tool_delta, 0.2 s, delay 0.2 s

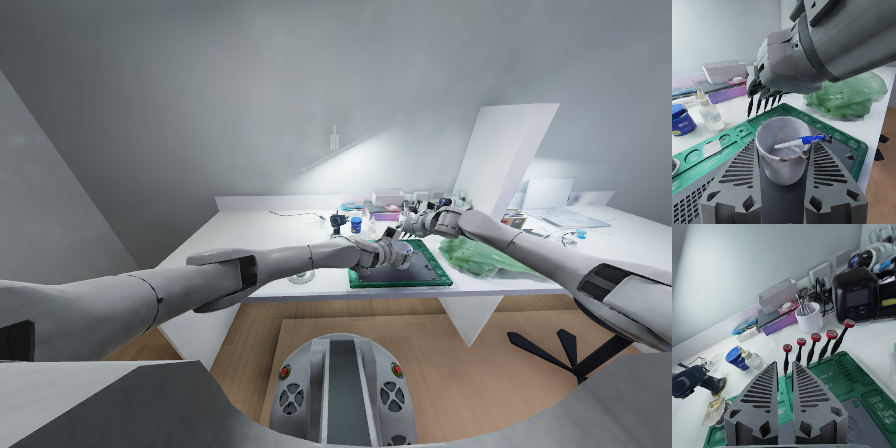R 304 458 757, -9 56 82, 91 38 -16, 26. L 268 496 616, 59 50 64, 74 0 -67, 93. Base. Camera 577, 0 50 87, 100 0 0

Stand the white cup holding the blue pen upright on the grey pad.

R500504506499500501499 L499501500500500500525 B500500500
